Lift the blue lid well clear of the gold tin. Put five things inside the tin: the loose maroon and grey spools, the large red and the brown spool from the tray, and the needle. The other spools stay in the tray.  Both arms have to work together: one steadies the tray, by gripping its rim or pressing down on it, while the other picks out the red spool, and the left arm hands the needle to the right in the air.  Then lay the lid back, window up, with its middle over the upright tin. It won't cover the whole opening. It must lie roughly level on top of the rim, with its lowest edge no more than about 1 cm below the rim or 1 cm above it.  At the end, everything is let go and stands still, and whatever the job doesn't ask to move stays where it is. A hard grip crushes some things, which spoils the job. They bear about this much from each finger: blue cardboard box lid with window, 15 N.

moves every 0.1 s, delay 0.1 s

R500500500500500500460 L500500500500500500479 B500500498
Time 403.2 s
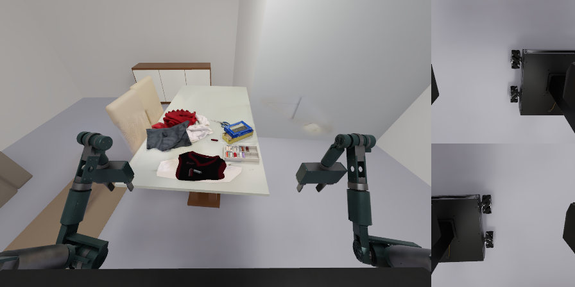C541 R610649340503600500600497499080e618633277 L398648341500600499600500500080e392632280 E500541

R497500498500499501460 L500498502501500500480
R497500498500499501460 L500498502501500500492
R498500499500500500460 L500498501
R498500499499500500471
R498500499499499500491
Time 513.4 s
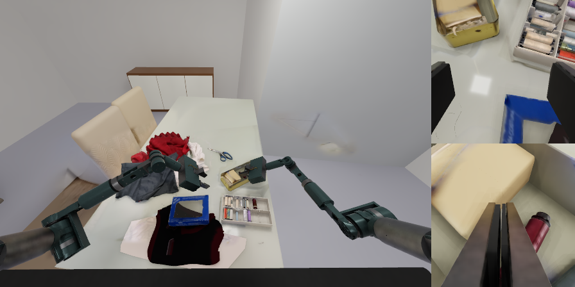C541 R538689392429567520527500596004e606625295 L487659359563576514522499403059e378622295 E500541

hold
hold
hold
hold
R500493501
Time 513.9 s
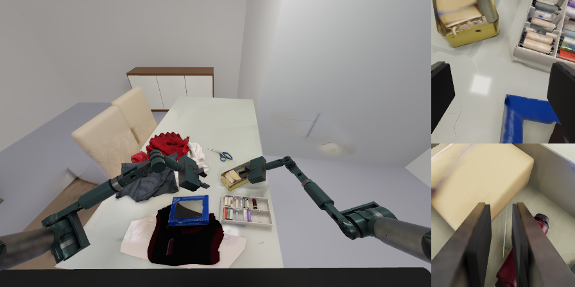C541 R538688393429567520527499596013e607625295 L487659359563576514522499403059e378622295 E500541

R500488500
R500486500
R500490500
R500490500
R500488500
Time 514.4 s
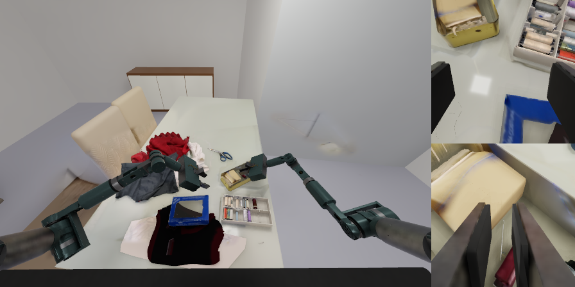C541 R538682393429567521527499596013e608625295 L487659359563576514522499403059e378622295 E500541

R500486501
R500490501
R500496500
hold
hold
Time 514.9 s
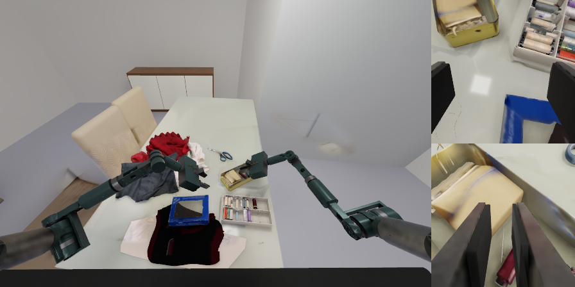C541 R538678393429567521527499596013e609625295 L487659359563576514522499403059e377623294 E500541

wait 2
L493504498e497503496
L475513492499502500500e487510482
L452525483497503500500e475518465
L433533475497503500500e466521450
L422536468499504501500e461519441
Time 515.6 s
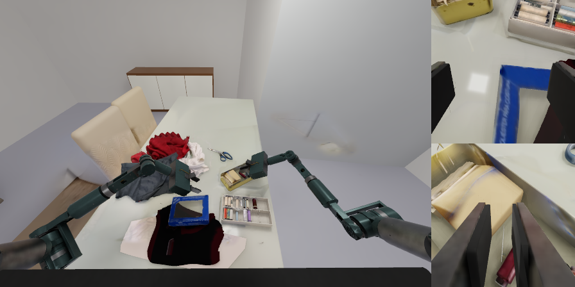C541 R538678393429567521527499596013e609625295 L474666354564576510518498402059e371627285 E500541

L419533462500506502500e461512438
L426526461500506503500e465505444
L441519467501505503500e473500455
L464511479501503502500e484499471
L486504491e494499489
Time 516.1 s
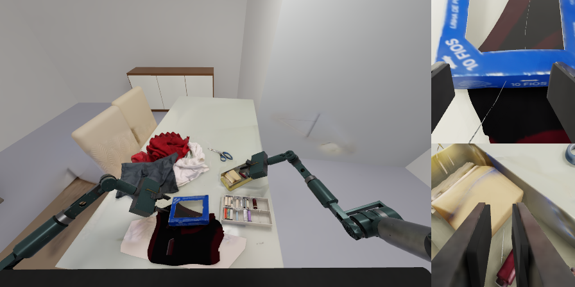C541 R538678393429567521527499596013e609625295 L436680335561579504508499400059e354632259 E500541

L498500498
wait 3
Re500500500
R498500499499500500500e499499501
R495500498498501500500e499499501
R492500497497501499500e498499501
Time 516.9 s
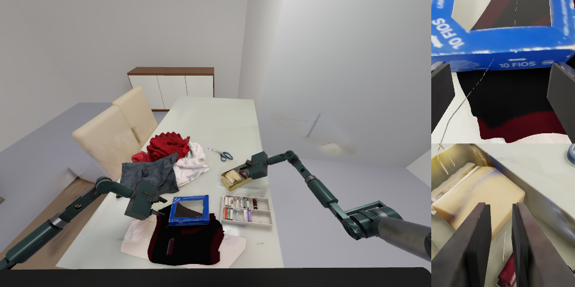C541 R538679393429568520528500596013e609625295 L436680334561579504508499400059e353631256 E500541

R490499495497500498500e498498502
R488498494497501498500e498498502
R486499493496501498500e498498502
R484499492495501497500e496497504
R482498491495502497500e496496504
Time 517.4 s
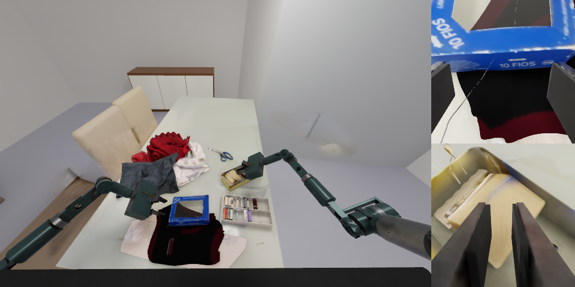C541 R531679389433572516530507595013e608623297 L436680334561579504508499400059e353631256 E500541

R481498490495503496500e497497504
R481498489495503495500e496496504
R480497488495503496500e495495505
R479498487495503495500e495495505
R480499486495504494500e495494506
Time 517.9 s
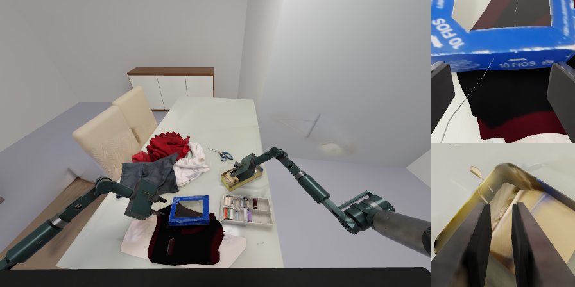C541 R522678384439578513537513592013e606621299 L436680334561579504508499400059e353631256 E500541

R479498486495505495500e495494506
R480498485496506494500e495494506
R480498485497506494500e495493506
R480498484497506494500e494492507
R482499484497507494500e494492507
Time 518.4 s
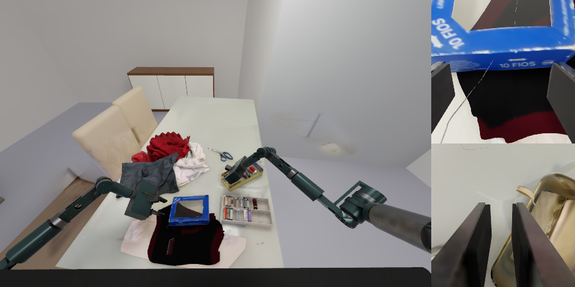C541 R511677375450586513550516585013e603618302 L436680334561579504508499400059e353631256 E500541

R482498484498507494500e494492507
R483498484499508494500e494492507
R484498484500509494500e494491507
R485498484501509495500e495491507
R486498485502509496500e495491507
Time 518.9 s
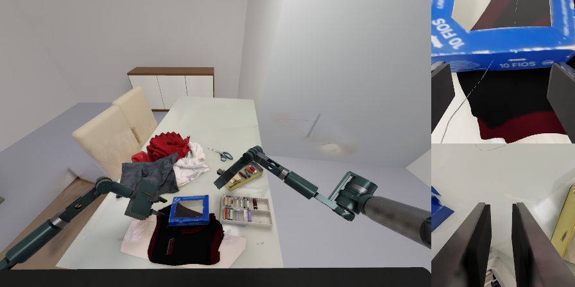C541 R503677368461590518564513576013e600614305 L436680334561579504508499400059e353631256 E500541

R488499485503509496500e495491507
R489498484503509496500e494490507
R489498485503509497500e494490507
R490498486504509498500e495490507
R492499486505509499500e496489507
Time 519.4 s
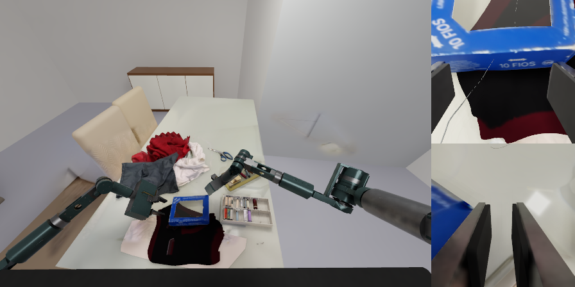C541 R497676359472591530579504561013e597609309 L436680334561579504508499400059e353631256 E500541

R493499486505509500500e496489507
R494499487505508501500e496490506
R495498488506508501500e496489506
R496499488506508502500e495489506
R496499488505507503500e495489506
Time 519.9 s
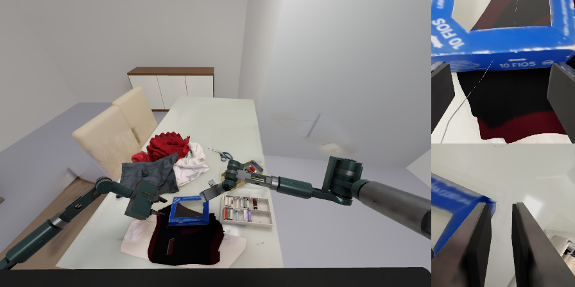C541 R494675353476588542588501548013e596604312 L436680334561579504508499400059e353631256 E500541

R498500488505507503500e495489506
R498499489505507504500e495489506
R499499490505506504500e496490505
R500499491505505504500e496490505
R500499490504505504500e496490505
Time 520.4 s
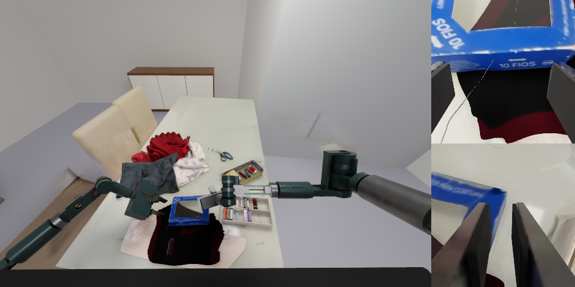C541 R493675347476581553593505535013e593598315 L436680334561579504508499400059e353631256 E500541

R500500491504504505500e496491504
R500500492504504505500e497491504
R502500493503504504500e497491504
R501499493503503505500e497492504
R502500494503502505500e498492503
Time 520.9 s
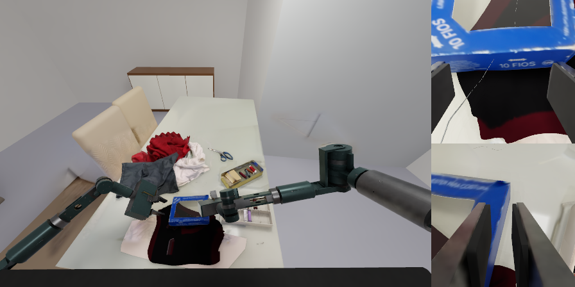C541 R493675343473575561596512527013e591593317 L436680334561579504508499400059e353631256 E500541

R502501494502502504500e498493503
R502500495502502503500e498494502
R502500496501501503500e498495502
R502500497501501502500e499495502
R502500498501501502500e498497501
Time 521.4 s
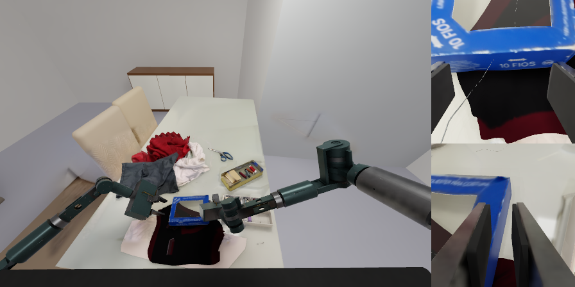C541 R495675340471571564595518524013e591590319 L436680334561579504508499400059e353631256 E500541

R500500498e499498501
R501500499e499499500
Re499499500
hold
hold
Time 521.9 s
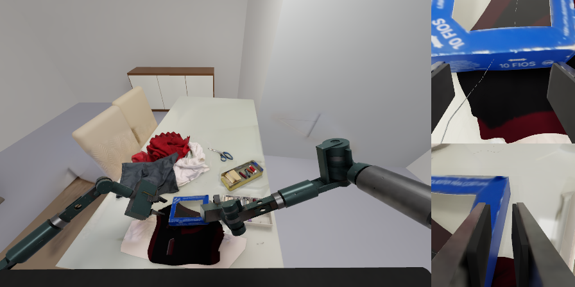C541 R495675340470571564595519524013e590589319 L436680334561579504508499400059e353631256 E500541

hold
hold
R499506500499500500487 L501504500499500500500
R499511500498500500488 L501508501498500500500
R500513500497500500500 L501509501497500499500
R501514501497500500500 L502509501497500499500
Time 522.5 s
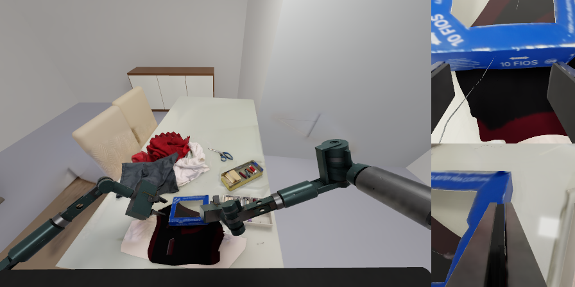C541 R494678339469572562595520524000e590591318 L436682335562579502508496400059e354632257 E500541

R500514501497500500500e505513495 L502509501497500500500
R500514501497500499500e505514494 L502509501497500500500
R501514501497501500500 L502509501497500500500
R500513500497501500500 L502509501497500500500
R500513500497500500500 L502509501497500500500
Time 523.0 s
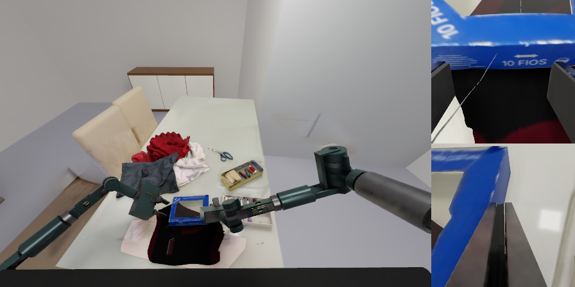C541 R494686340470576558595521523000e591596316 L438687335562578498508491401059e356632260 E500541

R500513501497500500500 L502509501497500500500
R498508501 L504505501
R495503500 L505501501
R493500499 L505500501
R494499499e499508496 L505500501
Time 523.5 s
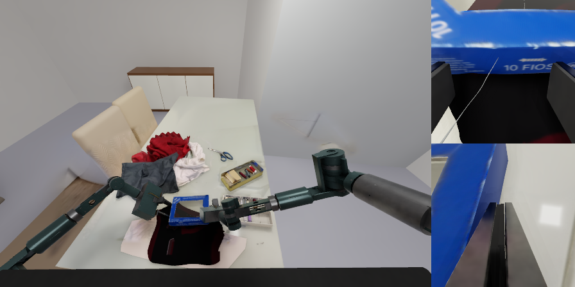C541 R493689340470577556595521522000e591597315 L439689336562578496508488401059e358633262 E500541

R495499499e501509495 L504499500
R496500499 L503499500
R497500499
hold
R499493500 L501494499
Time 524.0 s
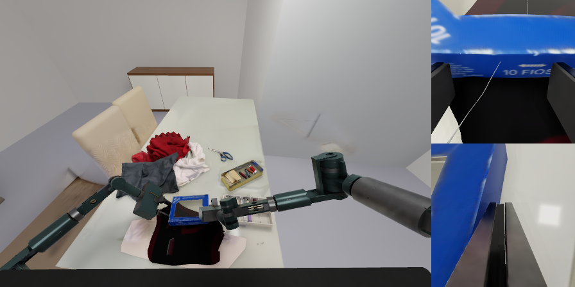C541 R493689341472577557596520520000e590599314 L440689336561579496509488401059e358633262 E500541

R499487500 L501488500
R499491500 L501491500
R499491500 L501491500
R499487499e505500500 L501487500
R499486500e505500500 L501486500
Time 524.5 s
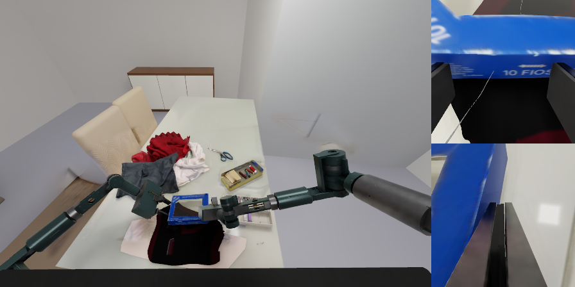C541 R493684341472577557596520521000e591597315 L440684336561579495509487401059e358632263 E500541

R499486501 L501487500
R499486500 L501486500
R498486500 L500486500
R498492500 L500492500
R499497500 L501498501
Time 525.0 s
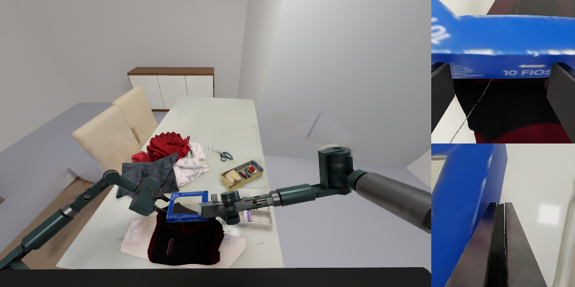C541 R492679340472578556596520520000e593596316 L439678336561579495509487401059e357631264 E500541

hold
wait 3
R503499504500499500500 L505499502
R508497507501498500500 L510498505501499500500
R511497510502498500500 L512498506502498500500
R508498508 L510498505
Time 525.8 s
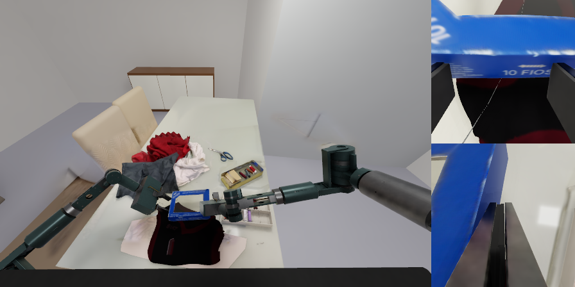C541 R495678343471577557595520522000e596594317 L442678338561579497510489401059e358632265 E500541

R508498508502498500500 L510498505502499500500
R509497508502497500500 L511498506
R511497509 L512498505502499499500
R510497509502499500500 L511498505
R509498509502498500500 L511498505501499500500
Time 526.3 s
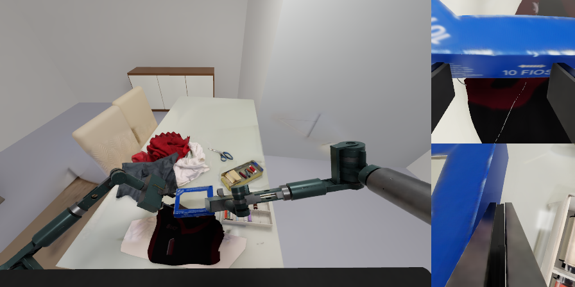C541 R500677348469575558595519526000e602591318 L447677340561579501513492401059e362633267 E500541

R509498508501498500500 L511498506502498500500
R511498509502498500500 L512498506
R510498508 L511498504501499500500
R510498508501499500500 L511498505502499500500
R510498509502498501500 L512498506
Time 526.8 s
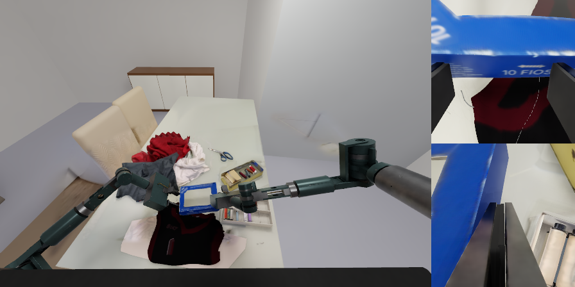C541 R505676351467574559594519529000e607589318 L452677343561579505515494401059e365634268 E500541

R510498510 L512499506502499500500
R509498508 L511498506
R509498508501499500500 L511499505501499500500
R510498508502498500500 L511499507
R511498509 L512499507501499500500
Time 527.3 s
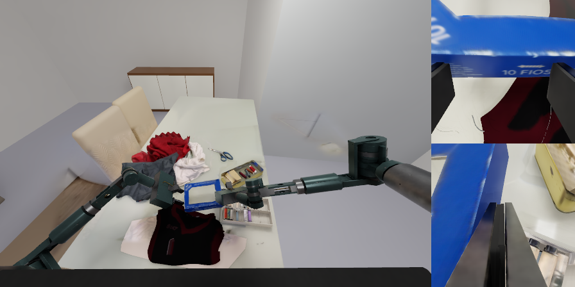C541 R510675356465572560593519532000e612587318 L457676346560580508518497402059e369635270 E500541

R509498508 L510498506
R509498508501499500500 L511498505501499500500
R510498509501498500500 L511499506501498500500
R511499509501498500500 L512499506
R509499508 L511499505501499500500
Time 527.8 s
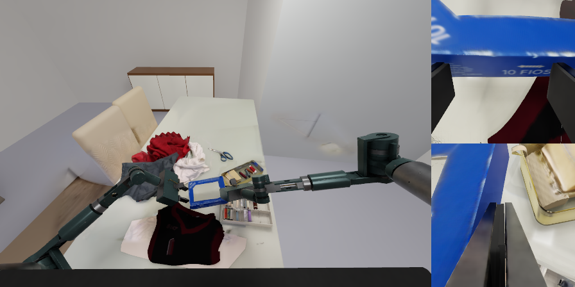C541 R516674361463571560592518535000e618583318 L463676350559580511521498402059e374636273 E500541

R509499508500498500500 L511499505501498500500
R509499510 L512499506
R511499511500498501500 L512499506500498499500
R509499509500497501500 L511499505500498499500
R510499509 L511499505500498500500
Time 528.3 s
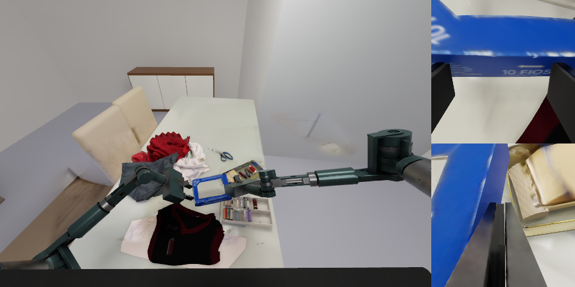C541 R520674366460571559590518539000e623580318 L469676353559579514524499403059e378636275 E500541

R510499510500499500500 L511500506500498500500
R510500510500498500500 L512499506500498500500
R509500509 L511499506
R510499509500499500500 L511499506500499500500
R510499509500498500500 L512499506501498500500
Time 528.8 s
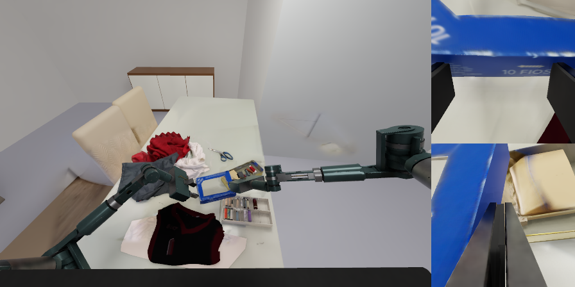C541 R525674370459571558589518542000e626577317 L474676356558580515527499404059e383636277 E500541

R511500510 L513499506
R509500508500499500500 L511500505500499499500
R509499508500498500500 L510500506500498499500
R510499509 L511500507
R510500510500499500500 L513499507500498500500
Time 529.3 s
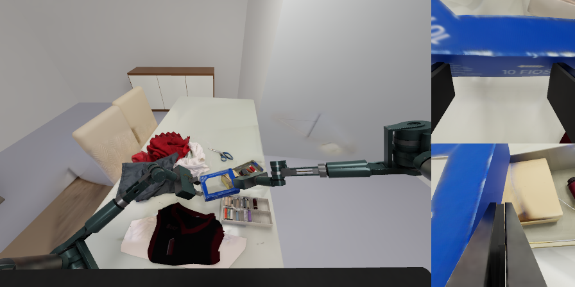C541 R530673375457571556588518545000e629573317 L479676359558579518530499405059e388636279 E500541

R509500508 L511499506
R509500508500498500500 L511499505500499500500
R509499509 L511499506500498500500
R511499510500498500500 L512499507
R509500509 L511499506500498500500
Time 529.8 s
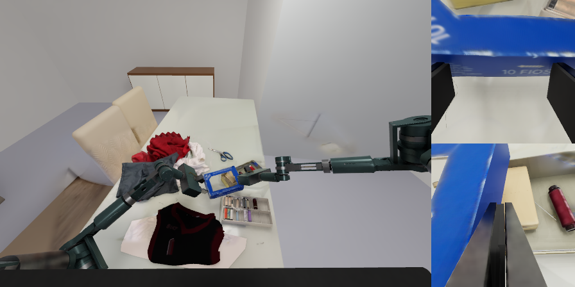C541 R536673380455571555586518548000e630568317 L485676363557580519533499406059e393636282 E500541

R509500509 L511499506
R509499509500498500500 L512500506500499500500
R510499509 L512499507500498500500
R509500509 L510499506
R509500509500499500500 L511499506500498499500
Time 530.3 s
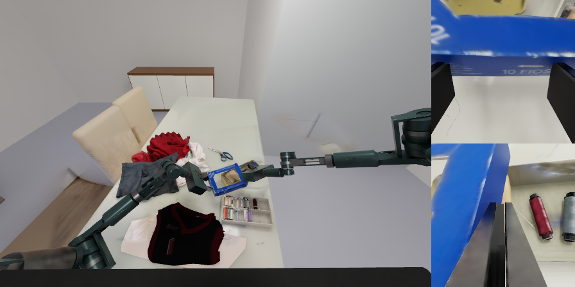C541 R540673385454571554585518550000e630564318 L490676366557580521536499407059e398635284 E500541

R510500509500498500500 L512499507
R510500510500498500500 L512500506500498500500e504493510
R509500508 L510500506e501493510
R509500508500498500500 L510499506500499500500
R509500508 L511499507500498500500
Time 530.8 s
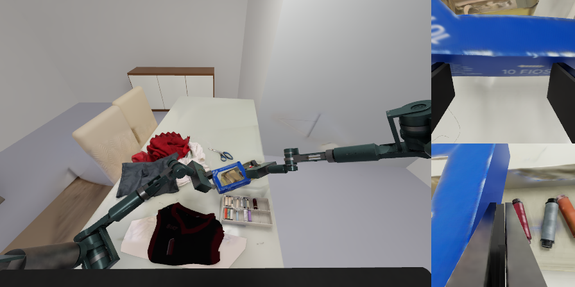C541 R545673389452571552583518553000e627558319 L496676369556579523538499408059e401632287 E500541

R510500510500498499500 L512499507
R508500508 L511499505500498500500
R508499508500498500500 L511499506e502492510
R509499509 L512500506500498500500e501490513
R510500510500498500500 L511499508
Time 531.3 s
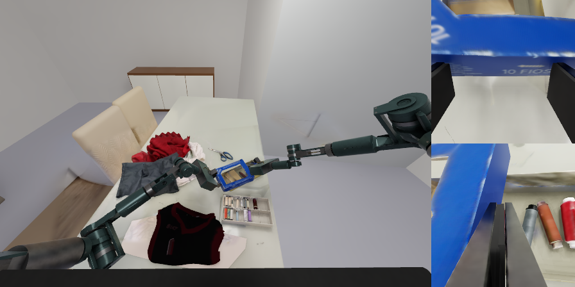C541 R550673394450571550581518555000e621552321 L501676372555580525542499409059e405630291 E500541

R508500508 L510499506500499500500
R509501508500499499500 L510499506500498499500
R509500508500498500500 L511499507
R510500509 L512499507500498500500e504489512
R509500508500499500500 L511499506e502488513
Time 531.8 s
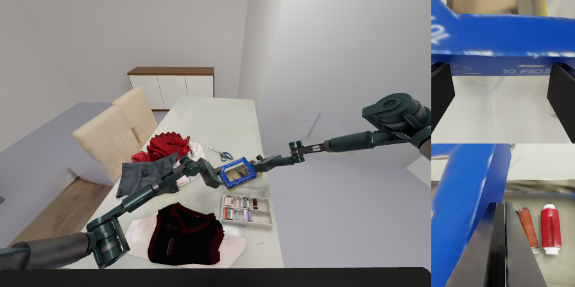C541 R555673399449570549579518558000e616550322 L507676375555579526544499410059e409627294 E500541

R508500508 L510500506500499501500
R509500509500498500500 L511500507500498500500
R509501508 L512499506
R508501507500499500500 L510499505500498500500
R504500504 L506499504e501493507
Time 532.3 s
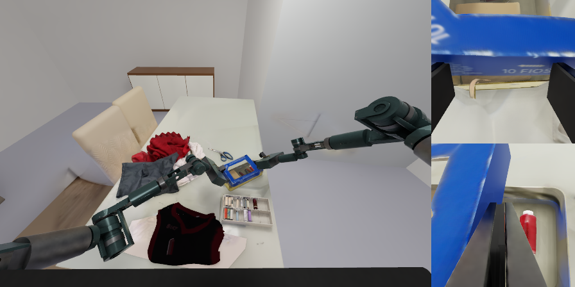C541 R560672403447570548578517561000e614551323 L512676378554580528547499412059e413623298 E500541

R504501504500499500500 L506500503e500492508
R505502505 L506501505
R506502505499499500500 L507501504500499500500
R505502505 L507500504
R504502505500499500500 L506500503500498500500
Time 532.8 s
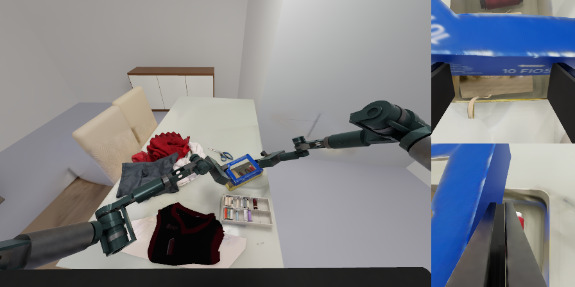C541 R563673406446571546576517562000e613552323 L516677381553580529549499413059e415620300 E500541

R504501504 L505500503
R503501503 L505500502
R502503501 L503502502
R500504500 L501504501
R500505500 L501504501
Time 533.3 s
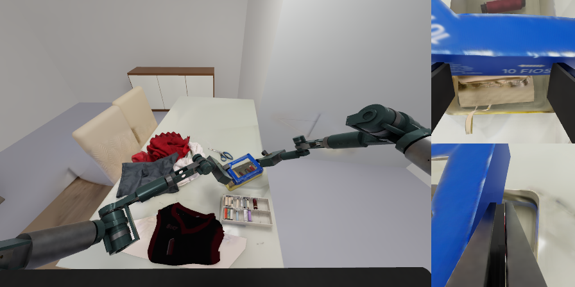C541 R564674408446571546576517563000e612554324 L518678382553580530550500413059e417619301 E500541

R500504500 L501503501e498497503
R500503499 L501503500e497497503
R500503500 L500503501
R500503500 L500502501
R500503500 L500502501
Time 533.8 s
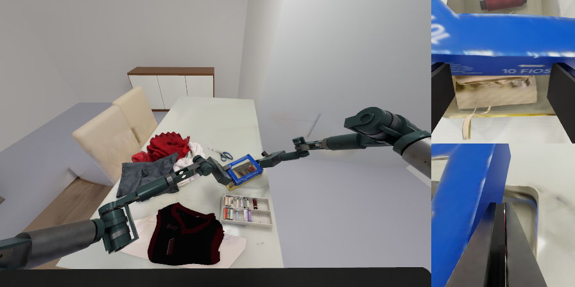C541 R564676408446571546576517563000e612556324 L518679382553580530550500413059e417618302 E500541

R500503500 L501502500
R499503500 L501502500
R499502499 L501502500
R500502499 L501502501
R500503500 L500502501
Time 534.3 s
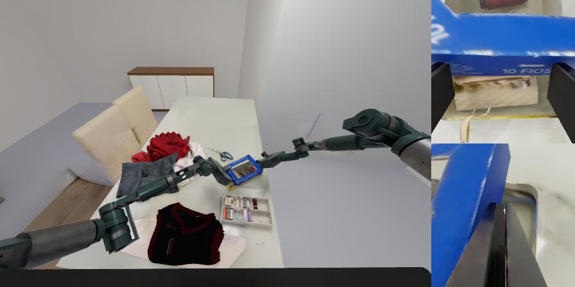C541 R565677408446571546576517563000e612557324 L518680382553580530550499413059e418618301 E500541

R500503500 L500502500
R499502500 L501502500
R499502499 L501502501
R500502499 L500502501
hold
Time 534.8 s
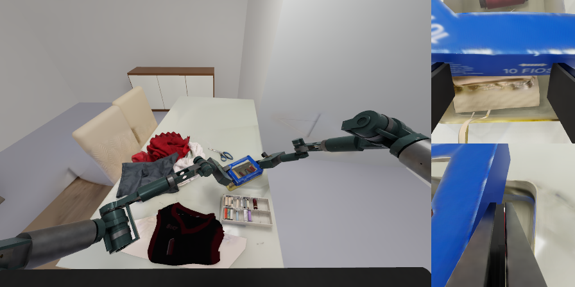C541 R565678408446571546576517562000e612558324 L518681382553579530550500413059e418618301 E500541

hold
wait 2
R502500502 L498500499
R505501503 L496500498
R506501503 L495500497
R504500502 L497500498
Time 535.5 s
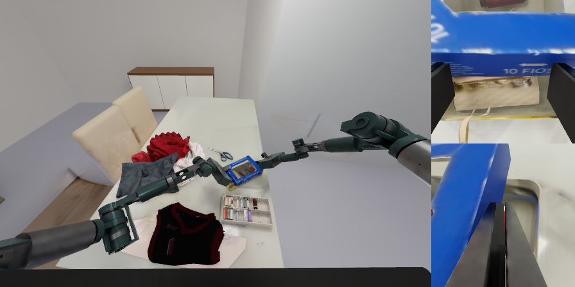C541 R564679408445570545575519563000e612559324 L518681381553579530550499413059e417619301 E500541

R504499502 L498499499
R505498503 L497498499
R505498503 L496498499
R504499502 L497499499
R504494502 L497495499
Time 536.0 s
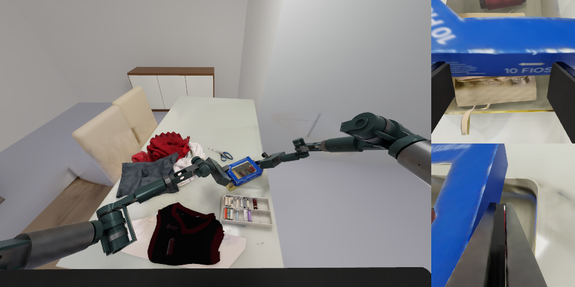C541 R565678408445570545575519563000e612559324 L517680381554579530549500413059e415620301 E500541

R505488503 L497489498
R506487504 L497488498
R504493503 L498494499
R503498501 L498499501
hold
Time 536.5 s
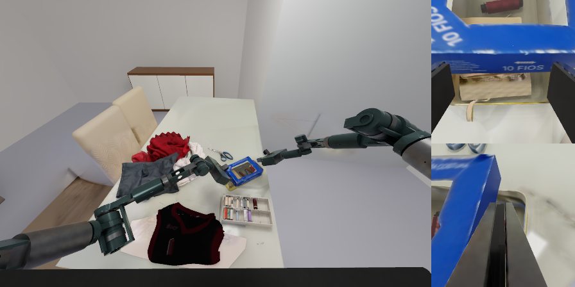C541 R567674410445570545576519563000e613556324 L516676380554579530550499413059e413620301 E500541

hold
hold
R503495500500500500540 L498495497
R505490499500499500540 L496490494
R505488499500500500522 L496489493
R504492500 L497493495
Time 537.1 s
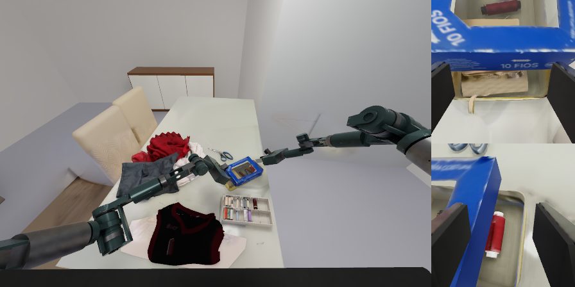C541 R568671409444570545575519563040e614554323 L515673379554579530550500413059e412620301 E500541

R504492499 L497492495
R505489499 L495490494
R506487499 L495489494
R504491499 L497492496e499505495
R504492499 L497492495e500506494
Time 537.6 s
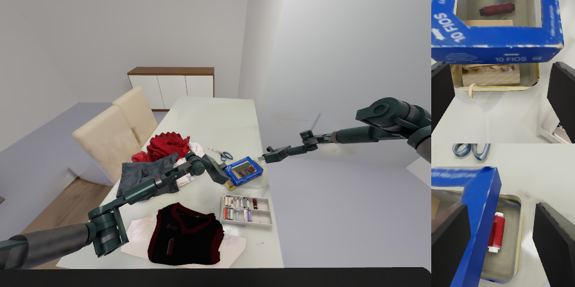C541 R570666409445570545575519563040e616549323 L513668376553579530550500413059e409622300 E500541

R505490499 L496490493
R506488499 L496489493
R504492499 L497493496
R502497500 L499497499
hold
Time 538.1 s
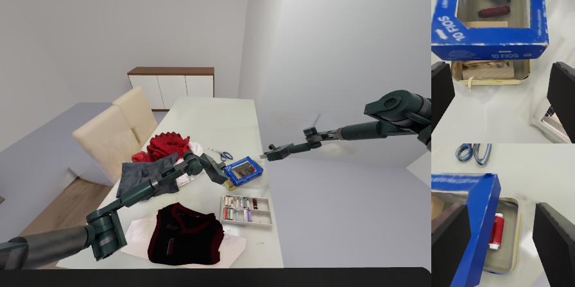C541 R572662408445570545575519563040e617545322 L511664373554579530549500413059e407623298 E500541

hold
hold
hold
hold
hold
